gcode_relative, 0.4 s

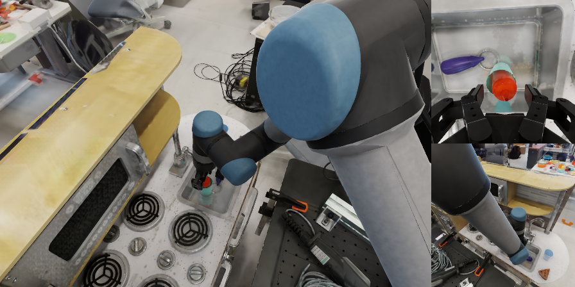R 592 -155 30, 7 0 -100, 0 100 0, 58. Camera 367 231 803, 26 -55 -79, -90 -43 0

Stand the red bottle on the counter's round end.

G91 G1 X0.1 Y0.2 Z-0.1 A0.0 B0.0 C0.0 S17.7
